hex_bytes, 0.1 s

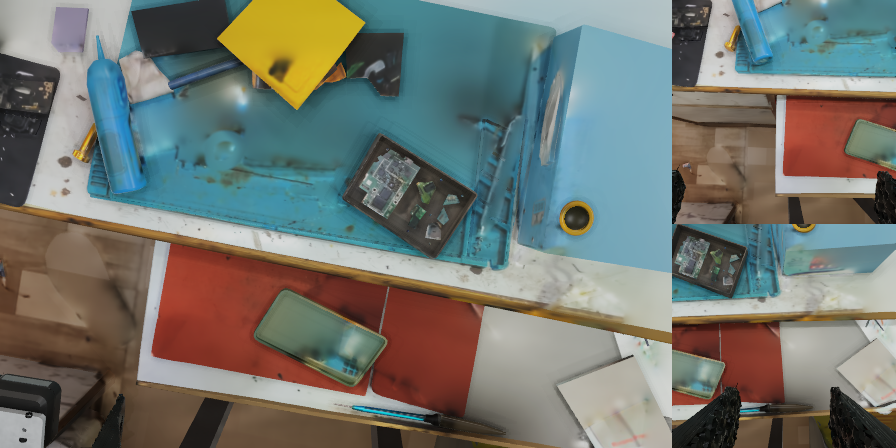R 151 549 -285, 11 87 47, 97 0 -24, 45. L -228 544 -220, 8 87 48, 98 1 -18, 94. Camera 852, -2 99 -14, 100 2 0

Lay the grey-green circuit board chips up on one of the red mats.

84072E9057E378B855B8A800800800800800800000
